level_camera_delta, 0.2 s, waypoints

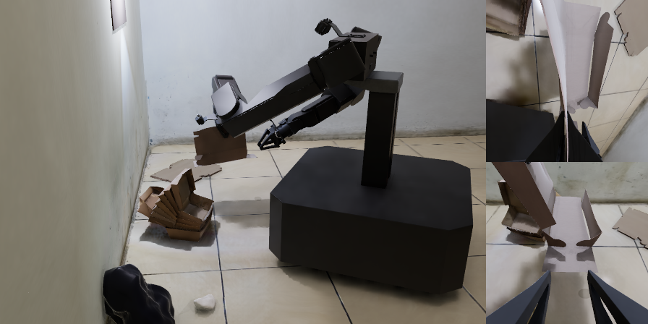R 75 641 1954, -82 55 -14, -15 2 99, 44. L -68 571 1870, 7 95 30, -21 -28 94, 1. Camera 903, 0 34 94, 100 0 0

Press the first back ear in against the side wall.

R497496501500500502501 L500500500500500500499
